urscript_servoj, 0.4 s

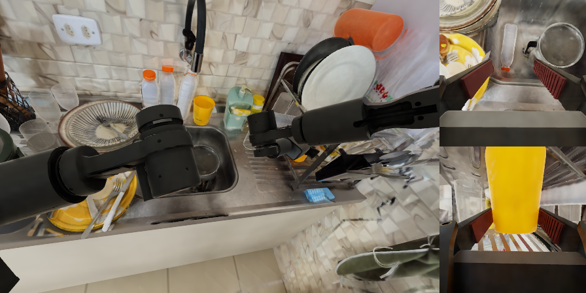R joints 3 97 112 44 -80 79 -40, 582 -357 257, 44 -82 -37, 88 47 1, 74. L joints 34 79 -45 -98 -30 106 -81, 513 185 218, 43 2 -90, 5 -100 0, 76. Camera 161 179 721, 62 -29 -73, -20 -96 21
servoj([0.0456, 1.6857, 1.9493, 0.7695, -1.3936, 1.3868, -0.7026]) # right
rq_move(35) # right
servoj([0.5884, 1.3798, -0.7823, -1.7083, -0.5177, 1.8580, -1.4053]) # left
rq_move(29) # left

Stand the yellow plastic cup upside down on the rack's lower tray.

servoj([-0.0090, 1.6645, 1.9299, 0.7461, -1.4072, 1.3494, -0.6920]) # right
rq_move(58) # right
rq_move(21) # left
